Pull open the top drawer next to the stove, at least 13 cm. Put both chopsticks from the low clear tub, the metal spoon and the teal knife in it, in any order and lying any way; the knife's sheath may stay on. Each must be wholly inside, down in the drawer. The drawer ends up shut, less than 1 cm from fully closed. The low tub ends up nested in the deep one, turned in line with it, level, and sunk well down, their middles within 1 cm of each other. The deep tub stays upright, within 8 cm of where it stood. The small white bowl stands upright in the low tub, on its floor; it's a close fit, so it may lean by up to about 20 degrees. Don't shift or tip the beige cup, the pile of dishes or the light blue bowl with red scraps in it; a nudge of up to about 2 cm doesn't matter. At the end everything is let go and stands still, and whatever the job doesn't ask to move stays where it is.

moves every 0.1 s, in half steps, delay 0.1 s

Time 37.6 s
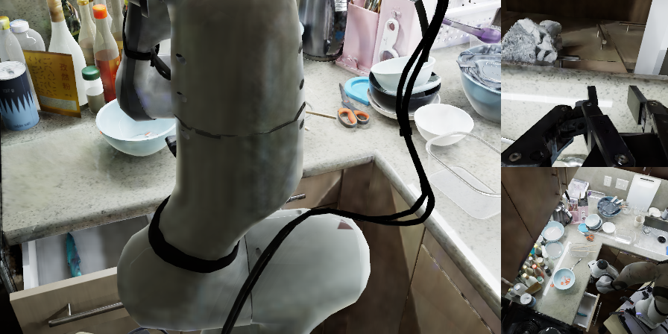C539 R485678469495599513409501459036e498538374

R628448594489486498500
R631454597489486498500
R631460600489486498500
R634464603488486495500
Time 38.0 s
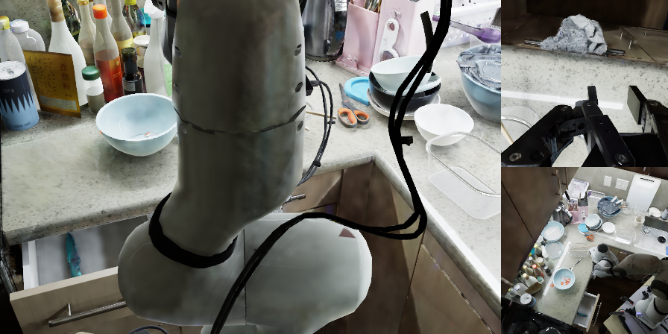C539 R505668481496600509410500455036e502539377

R633466604488486495500
R635466604488486495500
R630470599487486493500
R624474593487486493500
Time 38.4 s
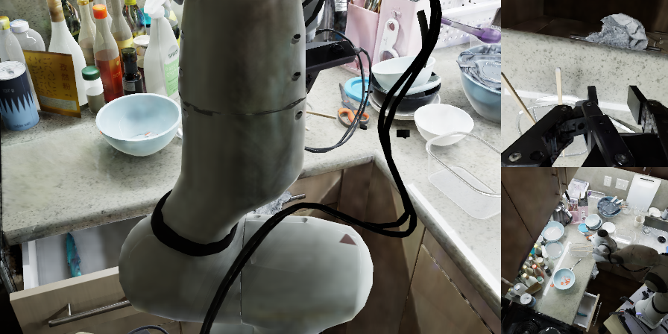C539 R524661493497600505412500452036e505542385

R600482577490488493500
R580488564491490495500
R553498543491490495500
R531502529493492496500
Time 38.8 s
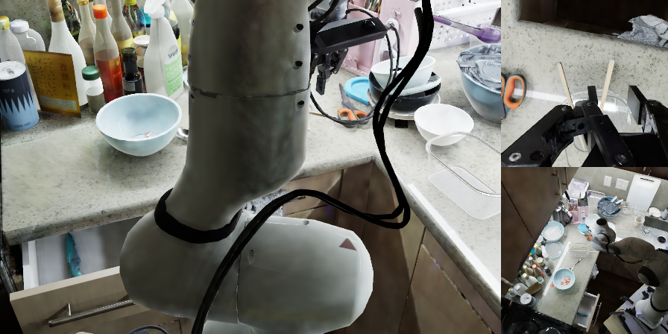C539 R536658501498600503413499451036e509546392

R521504519494492495500
R516504512496492496500
R516502509496492496500
R514502508496494496500
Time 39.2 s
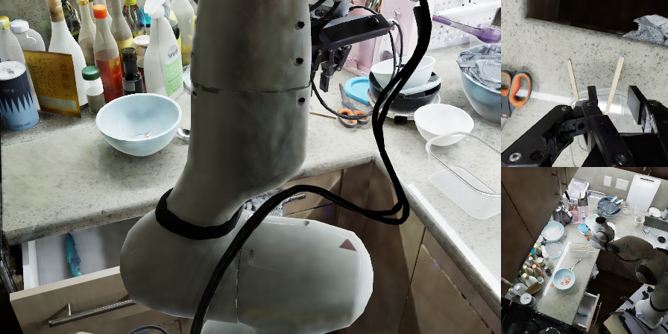C539 R537658503498600502414499449036e509548394

R513502507497494497500
R510502507
R506502503
hold
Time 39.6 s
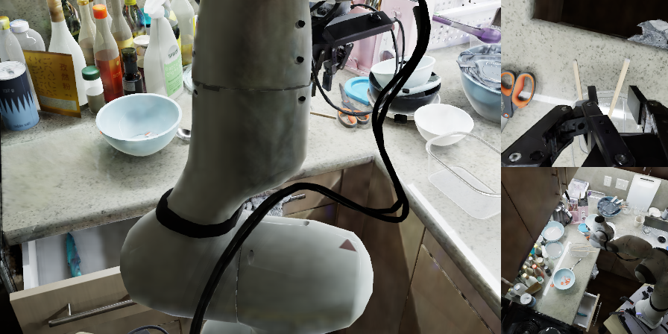C539 R538659504500600500415500447036e510549395

hold
R496498499
R496498499
hold
